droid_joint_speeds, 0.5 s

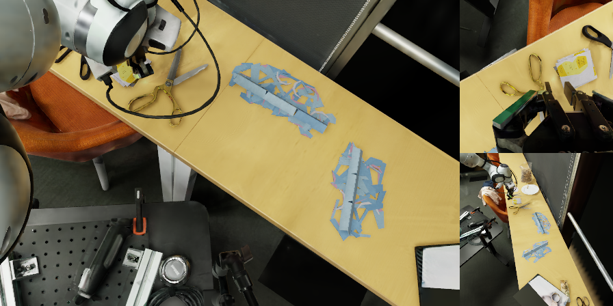R joints 6 27 -17 -113 20 142 37, 627 -106 133, 10 6 -99, 88 47 12, 29. Camera 156 -197 852, 34 -16 -93, -5 -99 15

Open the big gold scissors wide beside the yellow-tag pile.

[-0.01, 0.00, 0.02, 0.00, -0.01, 0.01, 0.01, 0.68]
